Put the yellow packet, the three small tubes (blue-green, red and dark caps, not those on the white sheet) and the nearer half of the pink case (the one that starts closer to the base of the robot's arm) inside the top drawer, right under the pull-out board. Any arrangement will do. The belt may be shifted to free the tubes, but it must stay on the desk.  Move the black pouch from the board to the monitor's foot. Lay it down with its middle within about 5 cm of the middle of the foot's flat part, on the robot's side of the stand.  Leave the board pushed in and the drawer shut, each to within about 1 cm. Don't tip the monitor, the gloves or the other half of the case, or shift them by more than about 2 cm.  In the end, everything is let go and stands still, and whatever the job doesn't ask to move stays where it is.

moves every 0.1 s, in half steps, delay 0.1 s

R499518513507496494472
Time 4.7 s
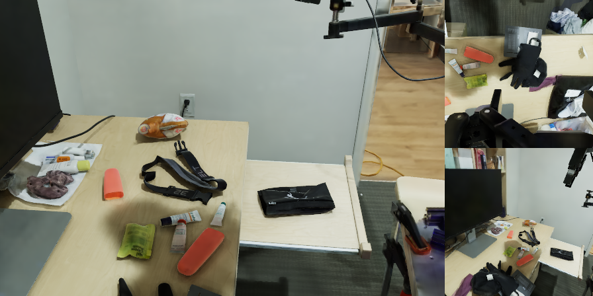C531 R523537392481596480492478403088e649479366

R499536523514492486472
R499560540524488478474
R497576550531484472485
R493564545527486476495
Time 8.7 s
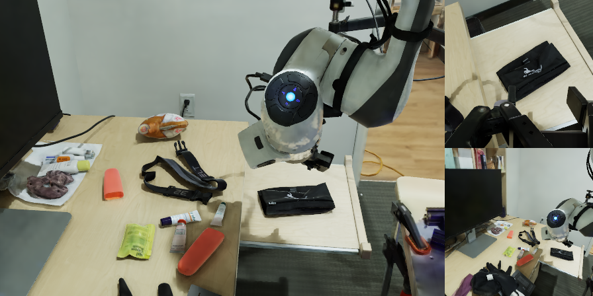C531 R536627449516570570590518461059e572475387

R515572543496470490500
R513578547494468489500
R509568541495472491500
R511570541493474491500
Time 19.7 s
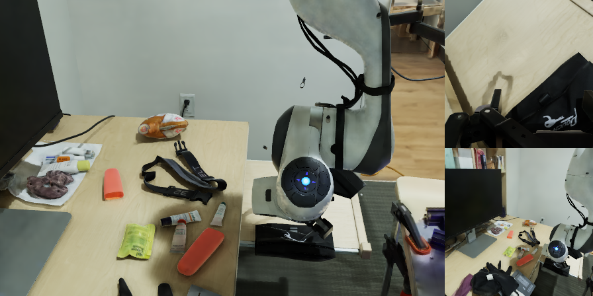C531 R540657446514570570564547439087e552496403

R501484455516542539500
R501484455516542539500
R503486456516542539500
R504486458515544538500
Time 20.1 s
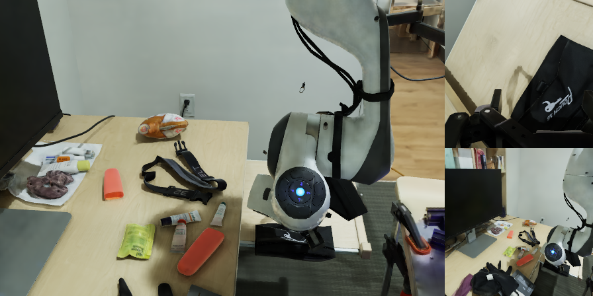C531 R539657440516570570540560431087e551496401

R504488458515544538500
R503488460515542537500
R504488469513530527500
R506490470514526525500
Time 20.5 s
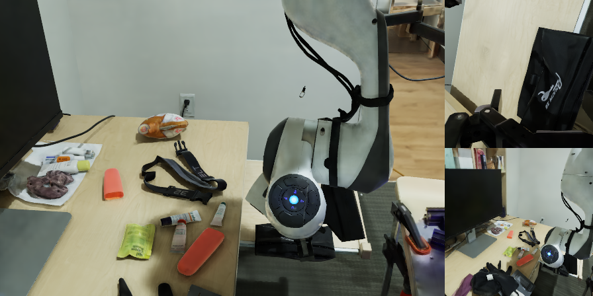C531 R538656435519570569513568428087e550496400

R507490473512526522500
R509490473512526522500
R507490477510520517500
R507492477510520517500
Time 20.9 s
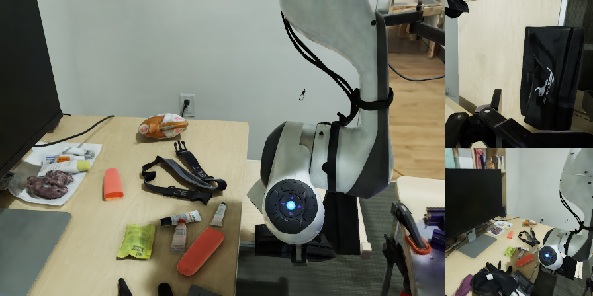C531 R537656432519570569497570429087e550496399

R507492477512522518500
R507492477512522518500
R508492481510514513500
R508492486508508507500
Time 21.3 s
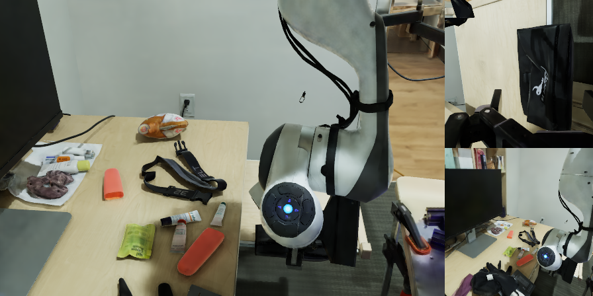C531 R537656429520570568485571431087e549496398

R508492490507506503500
R509490493508504501500
R509490493508502501500
R507492492508502501500
